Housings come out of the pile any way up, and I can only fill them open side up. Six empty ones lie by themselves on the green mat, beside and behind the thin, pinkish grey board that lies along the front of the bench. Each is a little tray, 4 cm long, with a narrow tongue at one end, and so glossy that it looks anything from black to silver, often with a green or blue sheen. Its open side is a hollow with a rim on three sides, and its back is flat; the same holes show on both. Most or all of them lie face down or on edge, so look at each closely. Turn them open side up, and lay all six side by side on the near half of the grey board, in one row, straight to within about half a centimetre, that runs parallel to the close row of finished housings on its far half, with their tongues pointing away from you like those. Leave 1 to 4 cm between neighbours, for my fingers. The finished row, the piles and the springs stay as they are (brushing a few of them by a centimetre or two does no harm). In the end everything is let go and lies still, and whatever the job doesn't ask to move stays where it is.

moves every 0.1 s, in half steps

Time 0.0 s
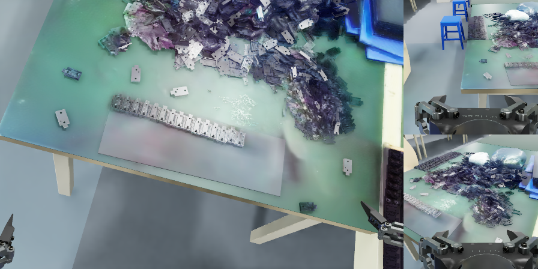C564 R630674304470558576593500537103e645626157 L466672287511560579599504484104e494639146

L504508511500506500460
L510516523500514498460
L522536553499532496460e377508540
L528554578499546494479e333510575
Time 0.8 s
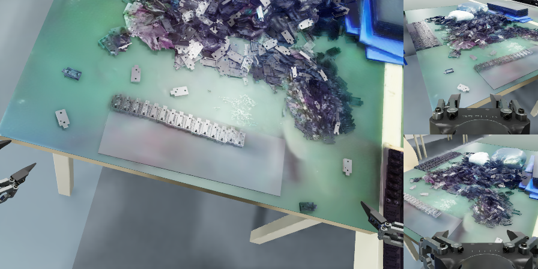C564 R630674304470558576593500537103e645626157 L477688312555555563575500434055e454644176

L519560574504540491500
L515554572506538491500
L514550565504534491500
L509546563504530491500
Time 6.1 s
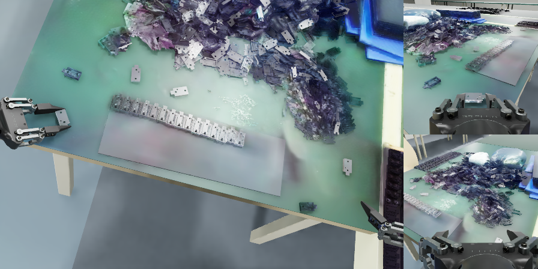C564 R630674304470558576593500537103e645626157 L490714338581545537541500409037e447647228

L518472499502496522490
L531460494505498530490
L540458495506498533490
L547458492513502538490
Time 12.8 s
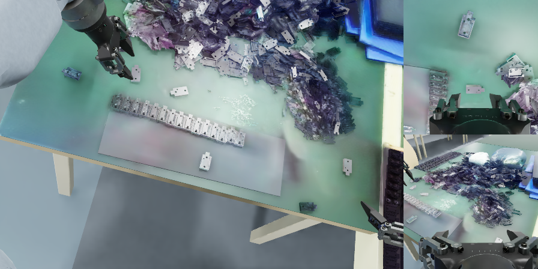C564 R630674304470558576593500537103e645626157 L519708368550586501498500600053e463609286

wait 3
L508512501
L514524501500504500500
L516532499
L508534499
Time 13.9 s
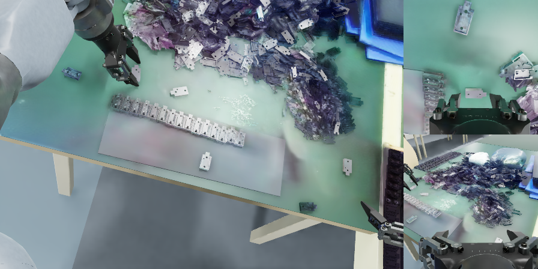C564 R630674304470558576593500537103e645626157 L523714368551586500500500600053e468611288

hold
hold
hold
hold
L498502498500500500460
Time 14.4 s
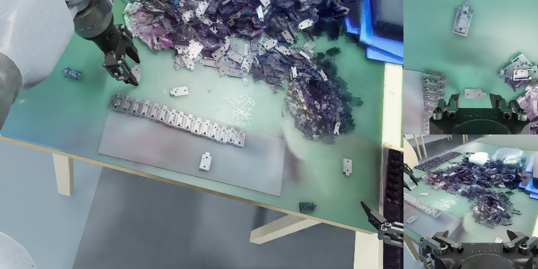C564 R630674304470558576593500537103e645626157 L523714368551586500500500600048e468611288

L500502498500500500460
L500500500500500500460
L500502500500500500464
L500502500500500500464
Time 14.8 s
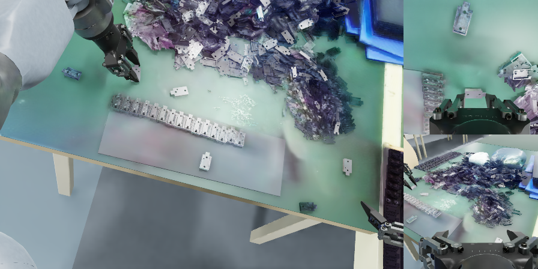C564 R630674304470558576593500537103e645626157 L523714369551586500500500600036e468611288

L498502500500500500464
L500494498498498500490
L500486498
L511466484487474494490
L522450474477448486490
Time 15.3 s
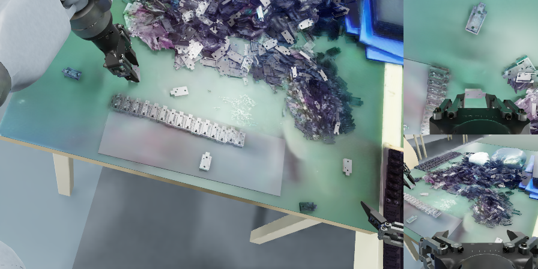C564 R630674304470558576593500537103e645626157 L522711367552586502485507599036e463611284

L533452459475438472490
L545462447475434462490
L542480442475430460490
L541482446475430462490
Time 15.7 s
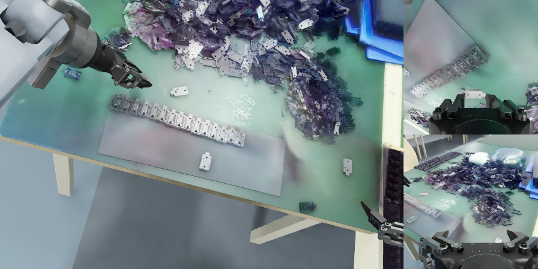C564 R630674304470558576593500537103e645626157 L527705360566573520442532575036e445617268

L540484452472436466490
L535484459472440470490
L529486468469444475490e476524443
L525490467466448478490e482512458
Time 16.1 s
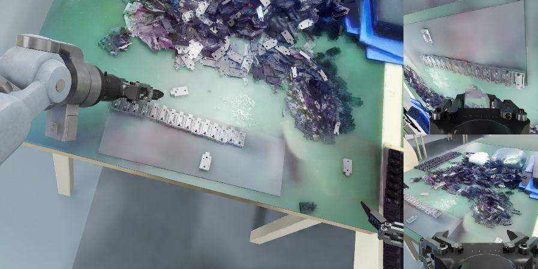C564 R630674304470558576593500537103e645626157 L531703353567566535425558533036e439625252

L522490476464450482490
L522492474462452482490
L522492476456456483490
L518492476450460485490
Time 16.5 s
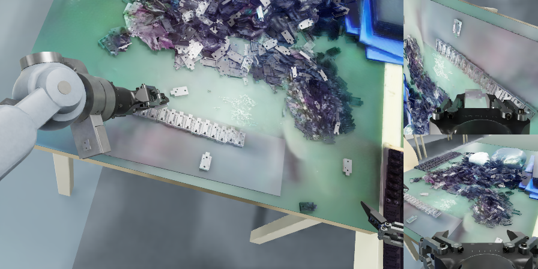C564 R630674304470558576593500537103e645626157 L534703348561570536429569486036e438629248

L524490473447458477490e507506503
L527492469446454469490
L527500459441454464490
L528502452436454459490
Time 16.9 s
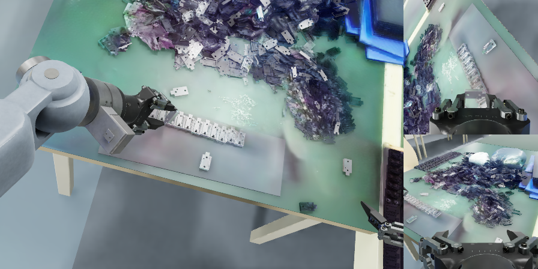C564 R630674304470558576593500537103e645626157 L540702340568569527459566437036e439632246

L528506452435452455490
L526512455435450455490
L526522453435448457490e514548443
L526524455436446459490e519552434
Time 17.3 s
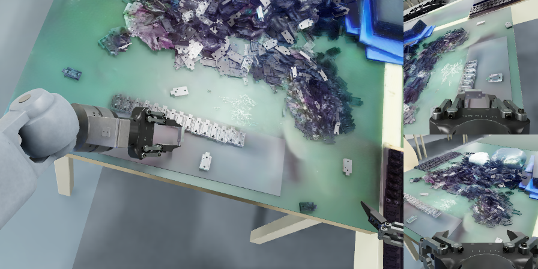C564 R630674304470558576593500537103e645626157 L546705330579557525506533406036e441638237

L525530457441454466490
L520534466450462472490
L512526486472476483490
L503524493488490492490
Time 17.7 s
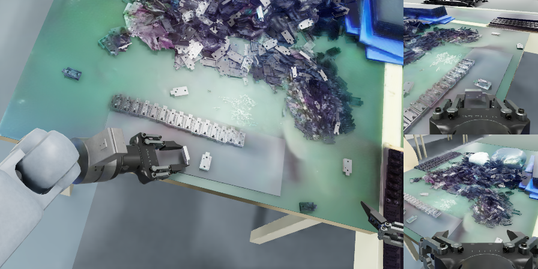C564 R630674304470558576593500537103e645626157 L550711324582551527530502405036e444645229

L501510504495496497490
L499504506
hold
hold
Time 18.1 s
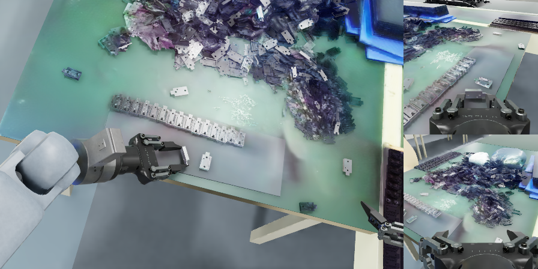C564 R630674304470558576593500537103e645626157 L550712324582550527531500405036e445645229

L499498504
L499498504
hold
R485506505499494494460 L500500502500500500518
R471512507496486491460 L500500502500500500518
R430522519501464484460 L500498500500500500516
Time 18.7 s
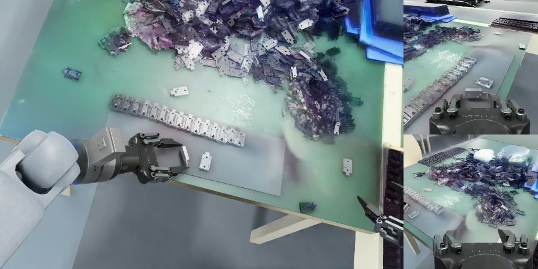C564 R626676306467560573589495544069e651626162 L549713324582550527531500405050e445645229

R403534526506448475479e611490578 L500498500500500500506
R387546528502440475491e631494619 L500494500
R385550527496438476500 L496490501
R399544526494442479500 L474474503
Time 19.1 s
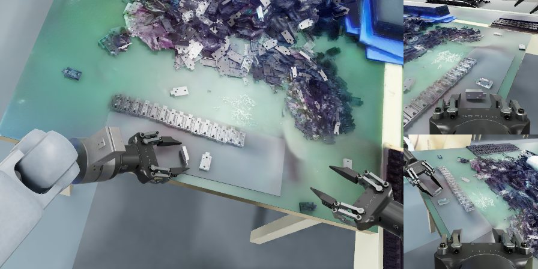C564 R604684311450567555561482577055e674626185 L549711324582550527531499405054e444644229

R411538526493450481500 L454462504
R429534523493458485500 L424452508
R439526521494464487500 L412446508
R446526518494468489500e515506619 L400448510
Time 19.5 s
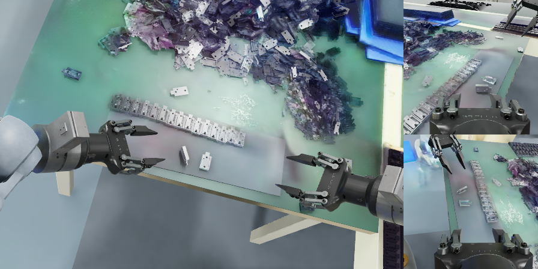C564 R588691314444575535534482592055e683628214 L533702325582550527531499405054e437637226

R449520521496470489500e501512609 L400450510e469464475
R453522519496470489500 L406458509e475470476
R449520519494470491500 L410464508
R443524520494468489500 L436478503
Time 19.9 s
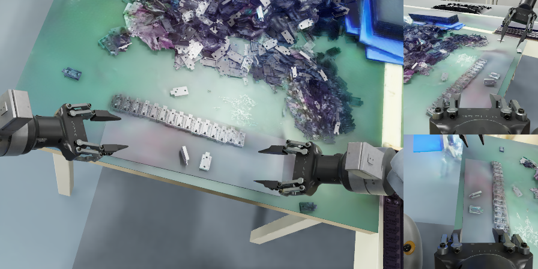C564 R578695317444581519511484598055e680633235 L515693327582550527531500405054e432630222

R438526525494466489500 L458486503
R424530528490462490500 L486492501
R418534531488460488500 L494498501
R410536532486464488500
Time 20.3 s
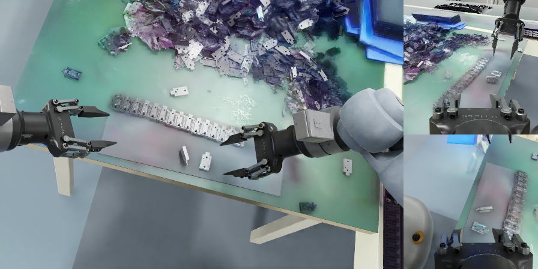C564 R562701321448585498482492598055e666640258 L511692327582550527532500405054e430629222

R413538534482470489500
R439530525487480494500
R471518519493488497500
R496512509498494498500e494484523
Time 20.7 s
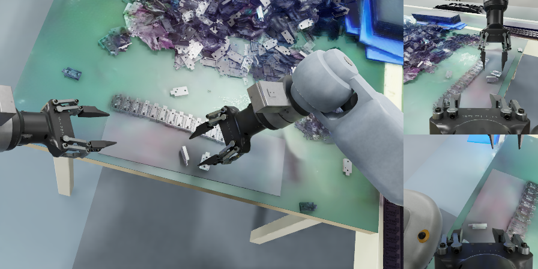C564 R551706324452586484468500595055e652642273 L511692327582550527532500405054e430629222

R496504503e502486514
R505504503
R502502502
hold
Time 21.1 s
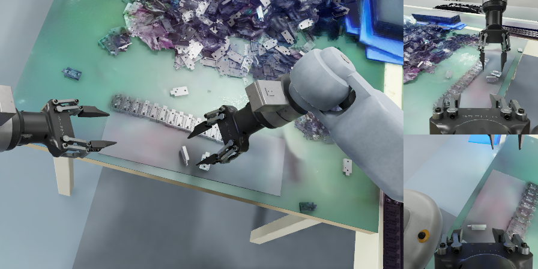C564 R550706325452586484468500595055e652641275 L511692327582550527532500405054e430629222

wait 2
R491512497
R485522495500502500500
R482530489
R486532488e494500503
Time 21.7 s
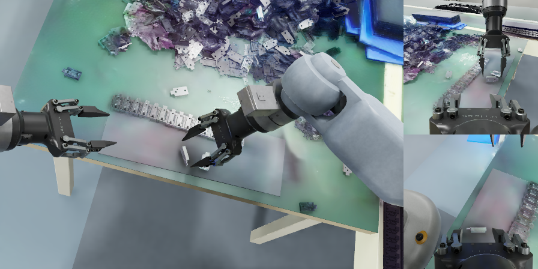C564 R548710324452586485469499595055e650642274 L511692327582550527532500405054e430629222

R491522494e499494508
R498512498
R500504502
hold
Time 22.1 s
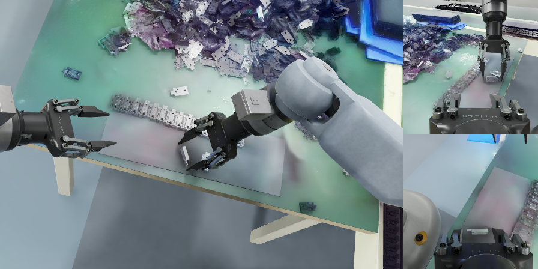C564 R547713323452586485469500595055e650641275 L511692327582550527532500405054e430629222

hold
hold
R500500498500502500460
R500500498500502500460
R500500498500500500460
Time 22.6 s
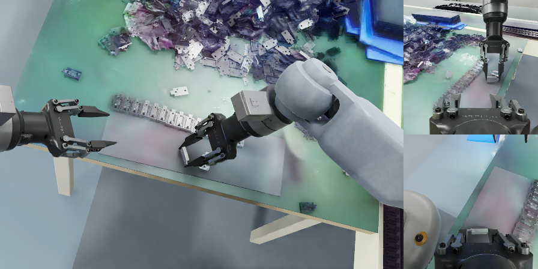C564 R547713323452587485469500595036e650641275 L511692327582550527532500405054e430629222

R500498500500500500464
R500498500500500500464
R500498502500500500464
R500494502504494501490
R500490500507488505490
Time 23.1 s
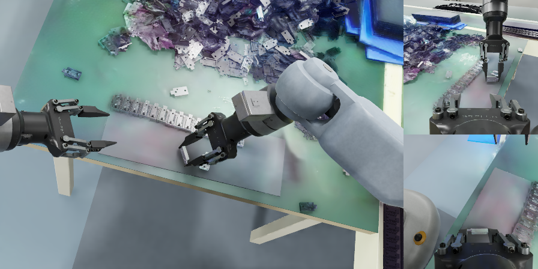C564 R547712323452586485467498594036e651641275 L511692327582550527532500405054e430629222

R502486502525468514490
R502484502540450521490
R504488499551440521490
R501490496555436523490
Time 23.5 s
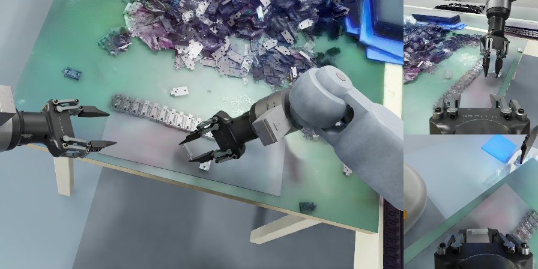C564 R547709325443582492438464570036e658638272 L511692327582550527532500405054e430629222

R503492495561438522490
R506496497567442521490
R501496492564448517490
R500498488561454513490
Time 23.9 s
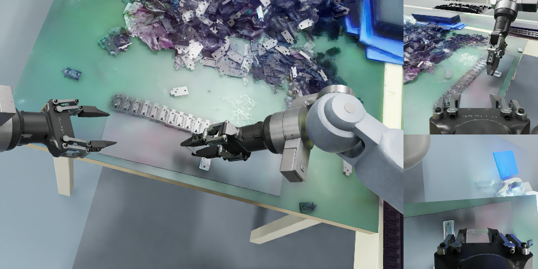C564 R548707327434575506427434515036e666635266 L511692327582550527531500405054e430629222

R498498490555458512490
R500502488551462511490
R501502494548464510490
R503504491546464508490e521470504
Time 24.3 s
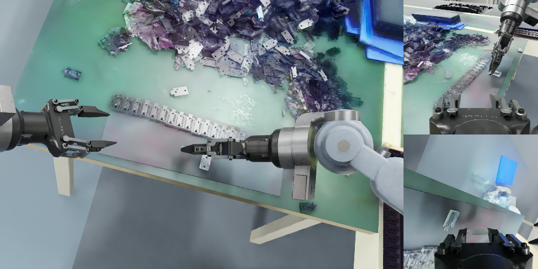C564 R547707326425565513435431468036e671633261 L511692327582550527531500405054e430629222

R502504498550460505490e517466515
R508508501555456502490
R507508503561452501490
R508514501567450498490
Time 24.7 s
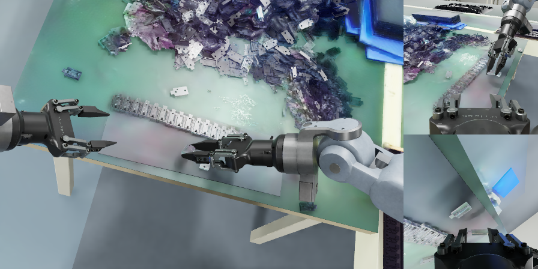C564 R547707326419557514455455423036e673628263 L511692327582550527531500405054e430629222

R509520504575454497490
R509526503579456498490
R508530497553470499490
R506530497528486499490
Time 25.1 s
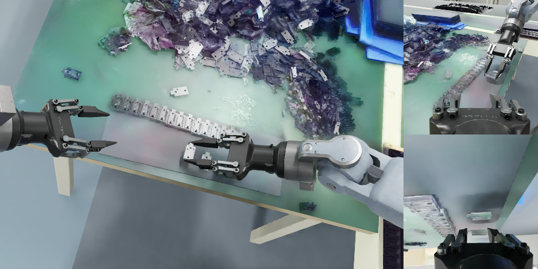C564 R548711327415551517478497402036e673627264 L511692327582550527531500405054e430629222

R500520500512494500490
R499516496
R500506500
hold
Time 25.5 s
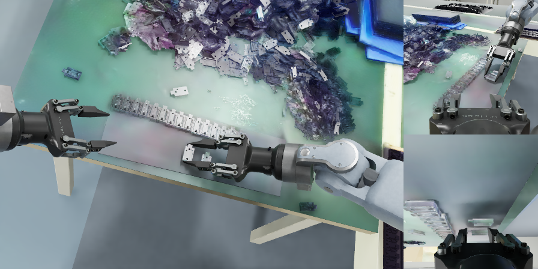C564 R548713326415550517480500402036e672628264 L511692327582550527531500405054e430629222

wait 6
R500500500500500500518
R500500500500500500518
R500500500500500500516
R500500500500500500506
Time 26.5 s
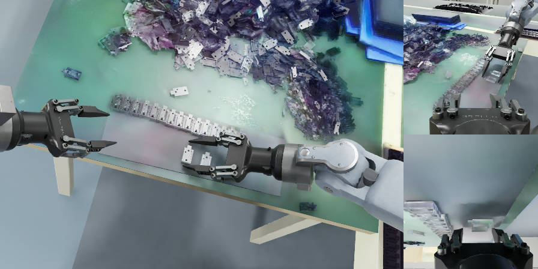C564 R548713326415550517480500402053e673628264 L511692327582550527531500405054e430629222

R502496500
R504490499500502498500
R534476488488514490500
R559462479476526482500
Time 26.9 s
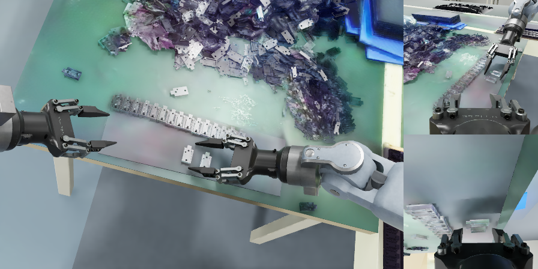C564 R554712325420557520473494404053e676624262 L511692327582550527531500405054e430629222

R586458468469536475500
R596460456467544473500
R605470451468550471500
R603476449470552471500
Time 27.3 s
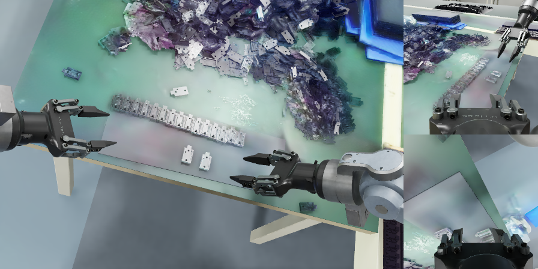C564 R577707318443577528438482423053e687611251 L511692327582550527531500405054e430629222

R597480450475552474500
R597484454477552476500
R597492454482554477500
R598492458486554476500
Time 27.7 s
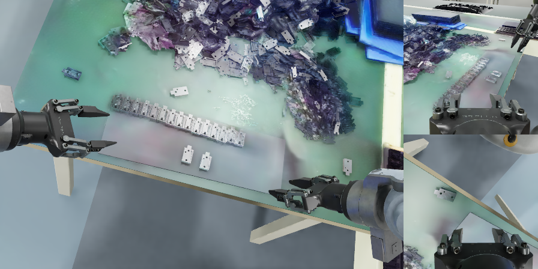C564 R599706310472590532410487458053e692603244 L511692327582550527531500405054e430629222

R597498454489554475500
R597502460494556477500
R565508468495540485500
R537512479498522490500
